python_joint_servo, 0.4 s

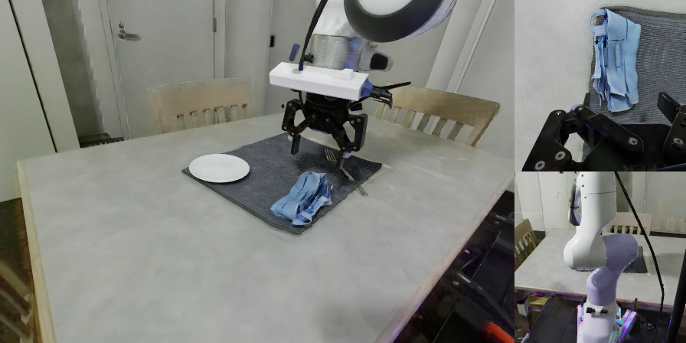R joints 28 12 -12 -141 4 154 86, 464 125 92, -1 0 -100, 96 28 -1, 88. Camera 186 518 314, 66 -58 -48, -63 -77 7
arm.servo_j([0.485, 0.218, -0.210, -2.461, 0.063, 2.680, 1.495])
arm.gripper.move(0.088)

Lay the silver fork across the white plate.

arm.servo_j([0.361, 0.222, -0.202, -2.468, 0.064, 2.704, 1.095])
